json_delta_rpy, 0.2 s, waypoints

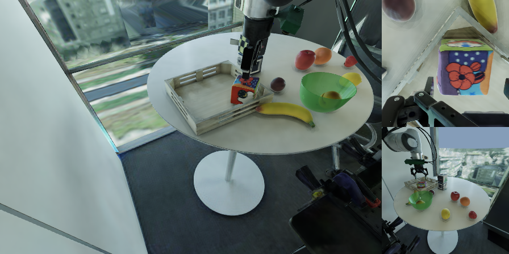R 573 141 121, 0 1 -100, -60 80 0, 88. Camera 162 535 449, 63 -26 -73, -45 -89 -7

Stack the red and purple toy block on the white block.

{"arm": {"position": {"x": 1.9, "y": 0.6, "z": -9.1}, "rotation": {"roll": 0.0, "pitch": 0.0, "yaw": -0.2}}}
